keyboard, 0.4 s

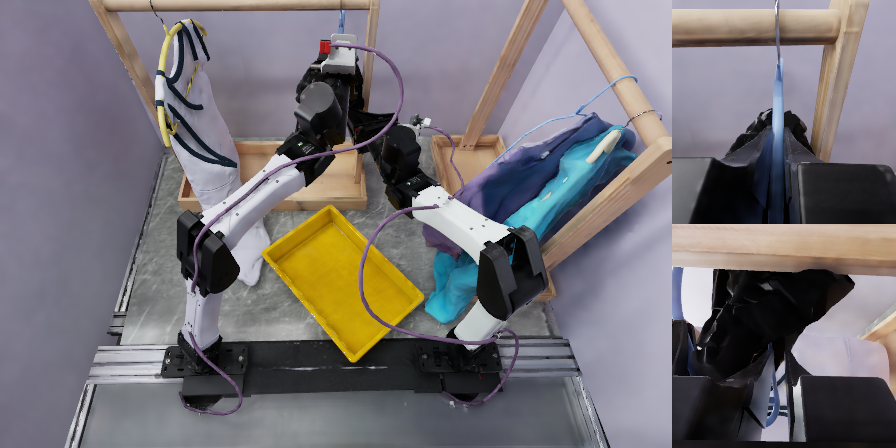R 38 582 644, -30 -5 95, 3 100 6, 12. L 10 462 671, 8 -31 95, 100 0 -9, 11. Camera 952, 1 86 52, 100 -1 0

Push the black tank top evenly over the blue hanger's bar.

R> x1 L> x11
